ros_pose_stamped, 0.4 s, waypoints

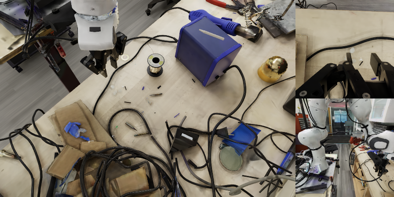R 518 -130 82, -2 -5 -100, -1 100 -5, 37. Camera 824 -305 555, -30 33 -89, 75 66 0
pose: {position: {x: 0.5179, y: -0.1305, z: 0.0819}, orientation: {x: 0.007, y: -1.000, z: 0.024, w: 0.012}}
gripper: {position: 0.0367}

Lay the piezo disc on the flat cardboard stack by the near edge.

pose: {position: {x: 0.4775, y: -0.0531, z: 0.0681}, orientation: {x: -0.001, y: -1.000, z: 0.003, w: 0.003}}
gripper: {position: 0.0374}
